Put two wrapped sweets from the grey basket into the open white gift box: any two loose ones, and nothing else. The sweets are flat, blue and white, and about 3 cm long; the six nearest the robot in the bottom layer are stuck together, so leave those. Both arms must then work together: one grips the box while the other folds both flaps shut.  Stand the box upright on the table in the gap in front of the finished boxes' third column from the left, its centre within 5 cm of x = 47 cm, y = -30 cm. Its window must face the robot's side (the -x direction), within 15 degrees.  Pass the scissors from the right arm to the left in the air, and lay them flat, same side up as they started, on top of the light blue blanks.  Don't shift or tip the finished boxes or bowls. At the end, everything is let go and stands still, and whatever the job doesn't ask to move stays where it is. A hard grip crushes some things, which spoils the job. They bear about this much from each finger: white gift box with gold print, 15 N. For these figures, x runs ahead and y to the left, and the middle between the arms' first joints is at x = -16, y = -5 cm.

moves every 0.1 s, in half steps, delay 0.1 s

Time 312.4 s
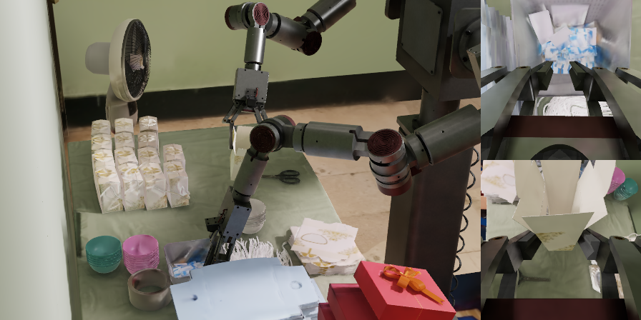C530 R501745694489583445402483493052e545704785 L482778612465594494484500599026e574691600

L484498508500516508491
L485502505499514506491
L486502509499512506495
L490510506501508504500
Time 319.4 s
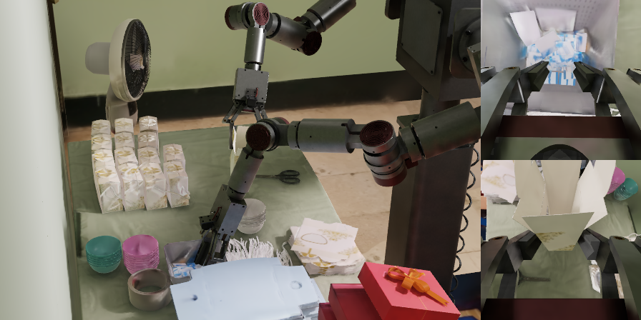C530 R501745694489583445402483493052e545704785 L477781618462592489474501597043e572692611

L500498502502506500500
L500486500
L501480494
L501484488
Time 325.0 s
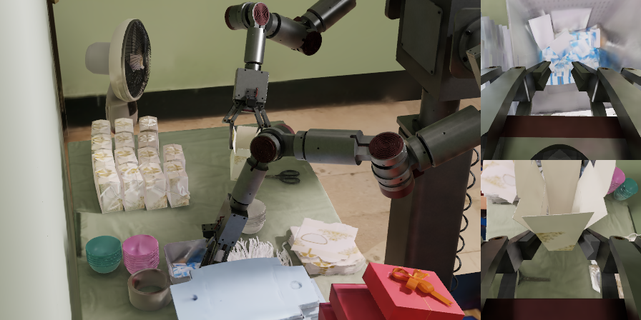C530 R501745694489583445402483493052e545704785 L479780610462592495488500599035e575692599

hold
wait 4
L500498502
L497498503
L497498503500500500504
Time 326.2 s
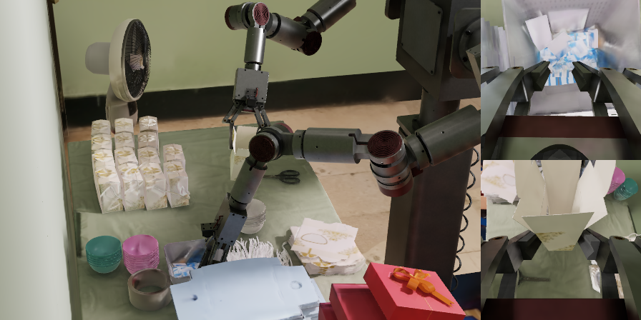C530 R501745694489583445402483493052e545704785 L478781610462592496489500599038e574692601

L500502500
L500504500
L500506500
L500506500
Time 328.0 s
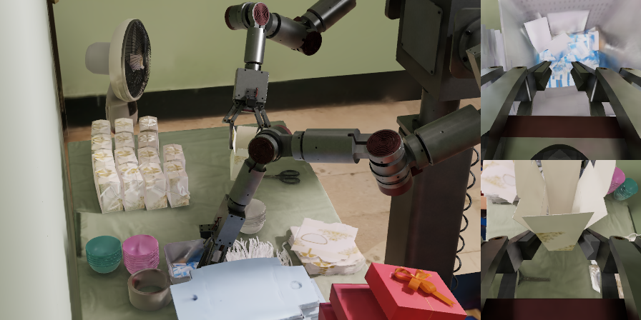C530 R501745694489583445402483493052e545704785 L477781610461592495489500599032e574692602

L500502502500500498491
L501502502500500498494
L501500502500500500494
L501500502500500500504
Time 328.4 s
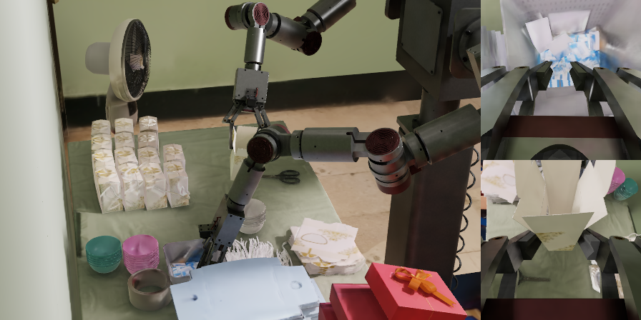C530 R501745694489583445402483493052e545704785 L477781610461592495489501599030e573692603

hold
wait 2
L502496500
L501490502
L502484500
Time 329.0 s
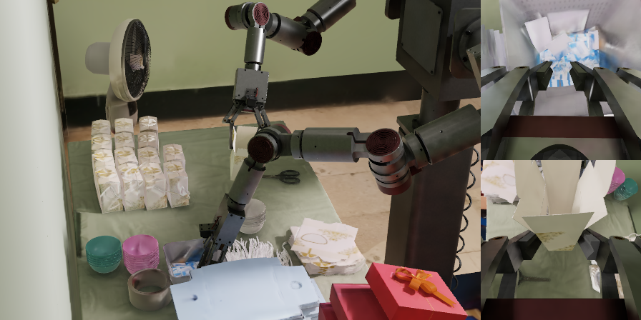C530 R501745694489583445402483493052e545704785 L477781611461592495489501599030e574692602

L500480498
L502476499
L504474499
L502472499
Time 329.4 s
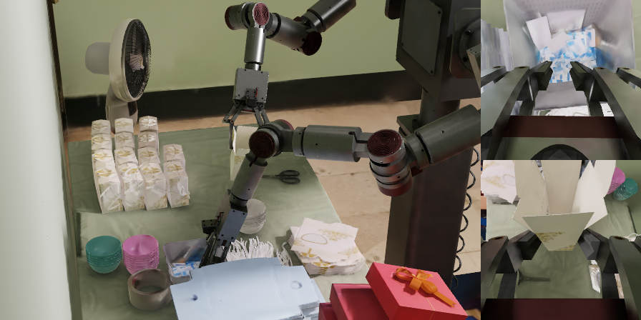C530 R501745694489583445402483493052e545704785 L479778612463593495489501599030e574691600

L502470499
L502470499
L502470499
L502470499
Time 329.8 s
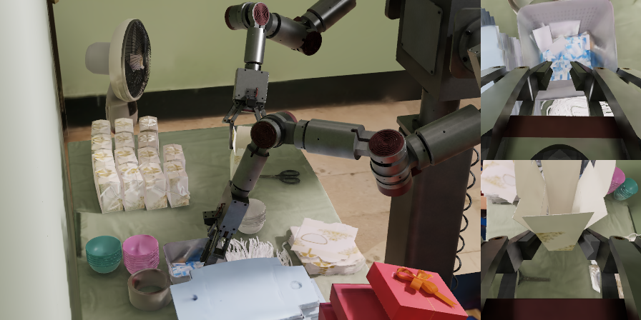C530 R501745694489583445402483493052e545704785 L480773612463593495489501599030e574690597

L504470499
L504470499
L502470499
L502472499
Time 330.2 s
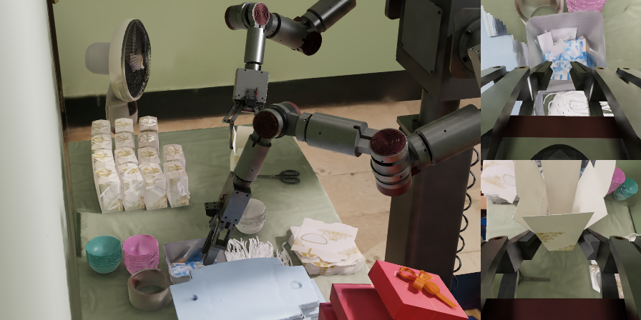C530 R501745694489583445402483493052e545704785 L481767612463593495489501599030e574688595

L502476500
L500486500
L499494498
hold
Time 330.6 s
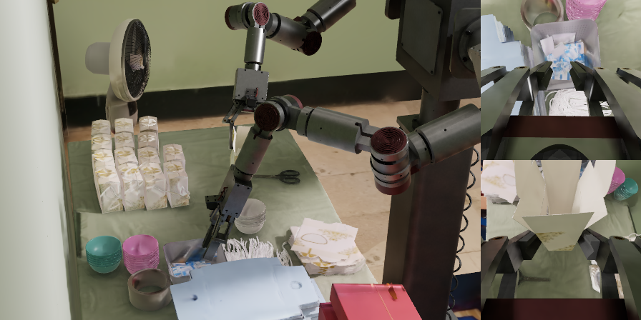C530 R501745694489583445402483493052e545704785 L481763612462593495489501599030e574687594

hold
hold
hold
hold
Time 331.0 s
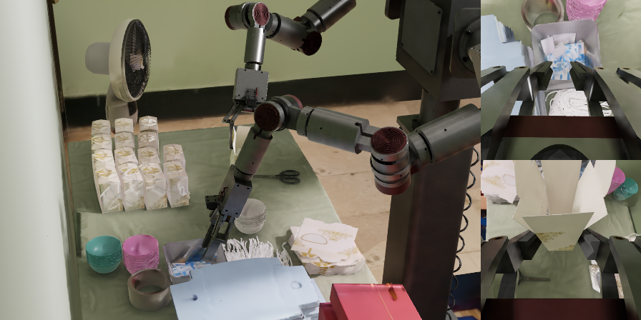C530 R501745694489583445402483493052e545704785 L481763612462593495489501599030e574687594

hold
hold
L503490523504500499500e497498505
L509460582513500499500e489492522
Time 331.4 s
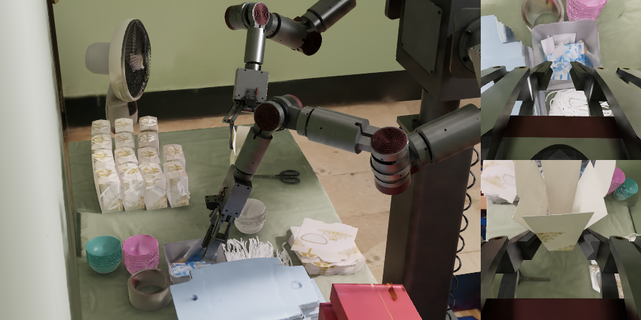C530 R501745694489583445402483493052e545704785 L481763612463593495488500599030e573686595

L520420651521502497500e477484544
L541384701529508492500e468476566
L564362716529512490500e467468579
L582358702525514491500e471466581
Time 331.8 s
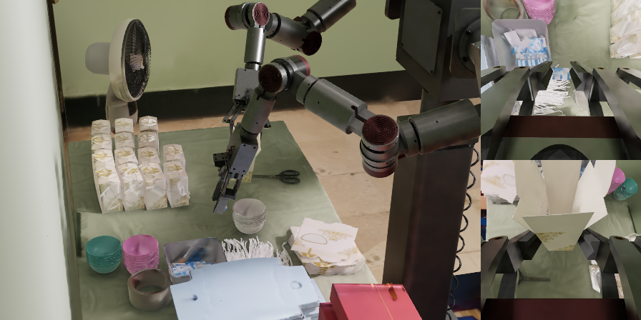C530 R501745694489583445402483493052e545704785 L488745643467594511489485598030e569683603

L588370667518514492500e478466575
L579398619514512495500e485472562
L551436570507510497500e493484539
L522476528e496492518
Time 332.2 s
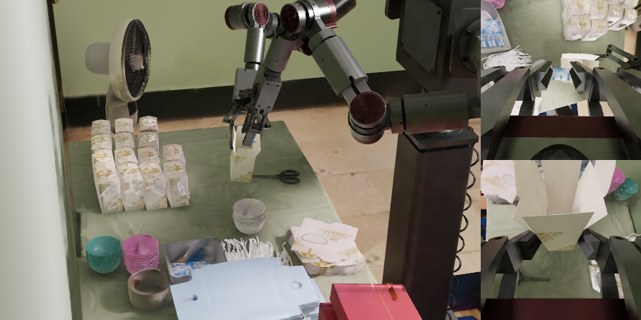C530 R501745694489583445402483493052e545704785 L504721673473593525496473596030e565677616

L504494507
hold
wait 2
L499502504
L498504508
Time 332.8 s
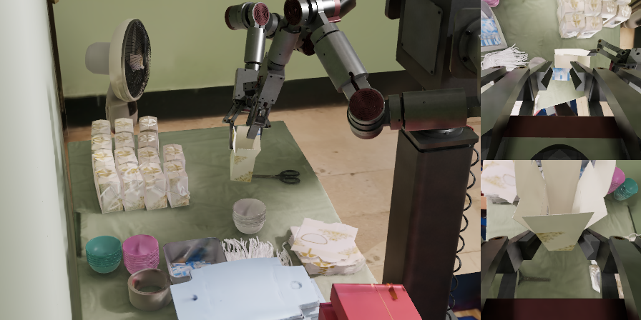C530 R501745694489583445402483493052e545704785 L506719675474593526497472596030e565676619

L496508516500500498500
L496512524
L496512526501502496500
L494512525
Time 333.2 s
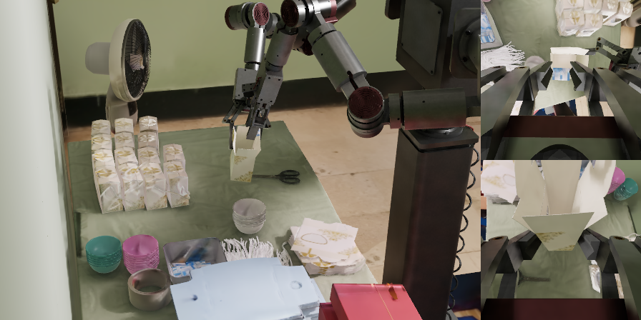C530 R501745694489583445402483493052e545704785 L505722679476593527496472596030e565676621

L493512523
L495514521500500498500
L496518518
L495520513499500498500e499492504
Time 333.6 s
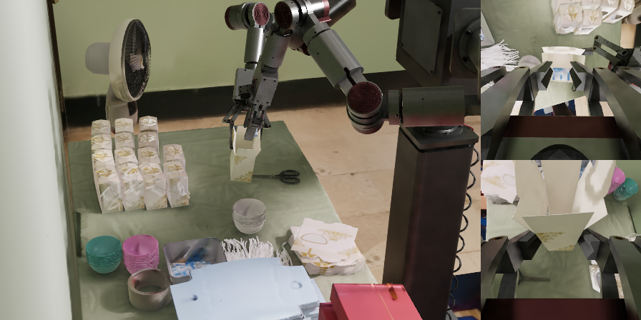C530 R501745694489583445402483493052e545704785 L504725683477594527496471596030e565675624

L496524509e500492502
L494524507500502498500
L495526505
L496526507501500496500
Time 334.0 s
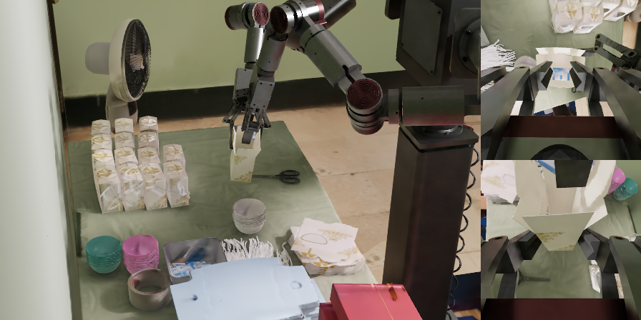C530 R501745694489583445402483493052e545704785 L502729685478594527497472596030e565675625

L496528507
L496526507
L496528507
L496528507
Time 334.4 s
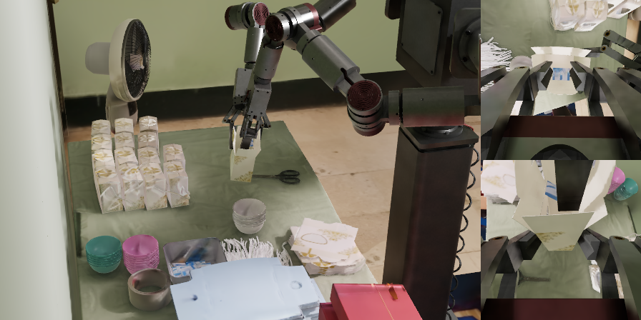C530 R501745694489583445402483493052e545704785 L501734686480594527497471596030e565676627

L496528507e500496502
L496528507e500494502
L495526503
L495526505499500498506
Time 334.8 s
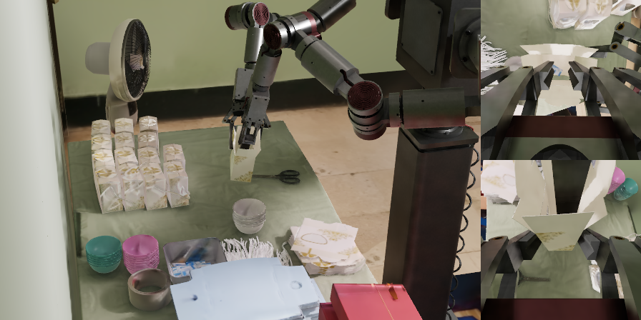C530 R501745694489583445402483493052e545704785 L500739688479594527497471596024e566677627

L497520505
L499512506
L500500500
L500500500
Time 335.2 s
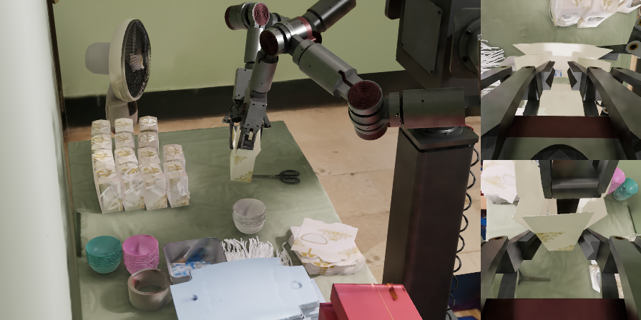C530 R501745694489583445402483493052e545704785 L500743689481594527496472596022e566677629

hold
hold
L500496500500500500516
L500492498500500500516
L503484497500500500510
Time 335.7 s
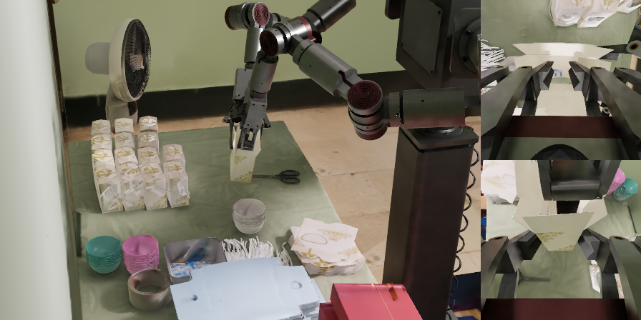C530 R501745694489583445402483493052e545704785 L500743688481594527496472596030e566677629

L505478495
L506474493
L504474493
L503474495
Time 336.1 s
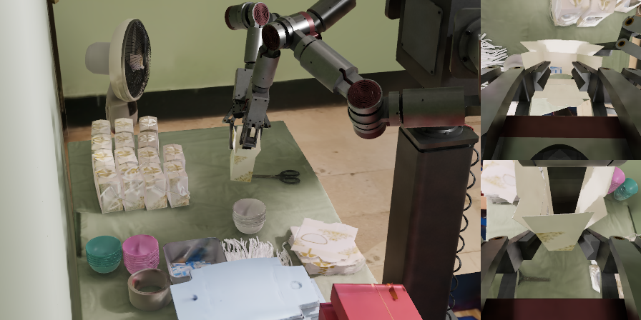C530 R501745694489583445402483493052e545704785 L501739688481595526497472596036e565676627

L503472495e496482483
L504474493e494482480
L502474490
L504472491
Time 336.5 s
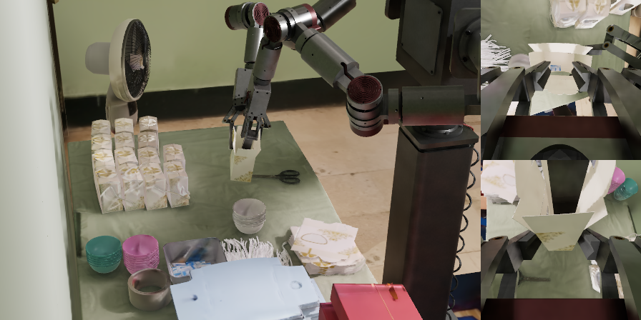C530 R501745694489583445402483493052e545704785 L502734687481594527497472596036e565673625

L504472491
L504474491502500500505
L504474493502500500505
L504474493500500500505
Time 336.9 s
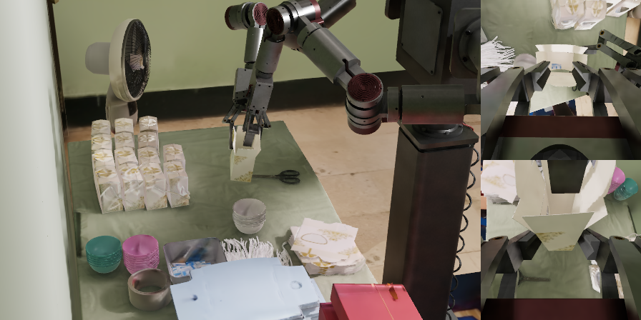C530 R501745694489583445402483493052e545704785 L503729685481594527497472596037e564671623

L504474493
L504474493
L504474493
L503480495
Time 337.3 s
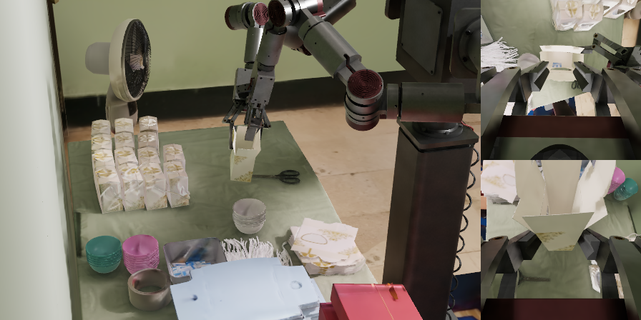C530 R501745694489583445402483493052e545704785 L504724683481594527497472596041e564668622

L501486496
L500494498
hold
hold
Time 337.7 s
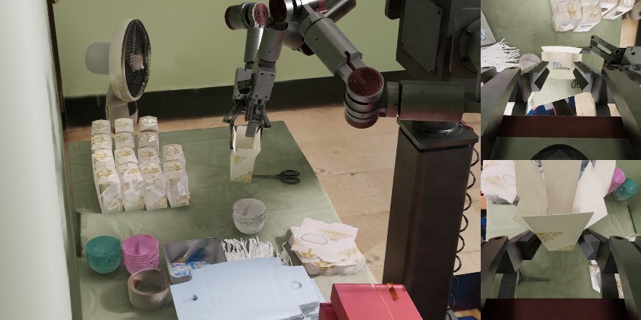C530 R501745694489583445402483493052e545704785 L505721683481594527497472596041e564667622

hold
L497500497500498502500e500504498
L483502492501498504500e500510498
L467504484501496506500e502516500
L451508474502494511500e502522500
L440512465501494513500e504532499
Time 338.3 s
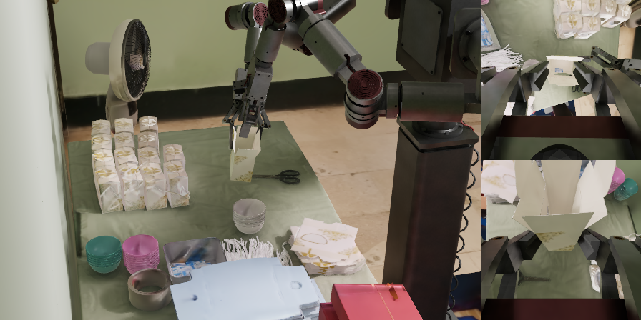C530 R501745694489583445402483493052e545704785 L499720680476593527496471596041e564669621

L437522452499490512500e506536501
L434530439497488514500e506542501
L435540425495488513500e508546502
L442552416492486508500e509546504
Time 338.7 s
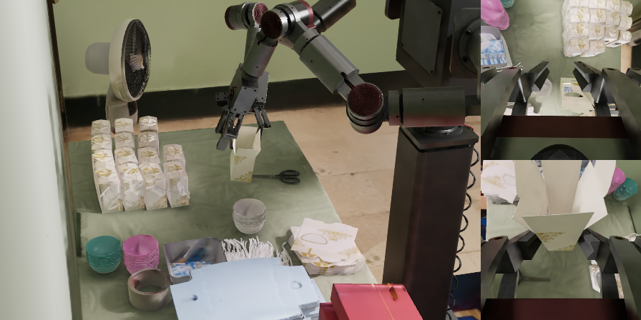C530 R501745694489583445402483493052e545704785 L485725668465590524492472596041e565676621

L451564404488486506500e511546505
L464570399486486505500e516550504
L478578394485488503500e518552504
L492586395484490498500e518548504
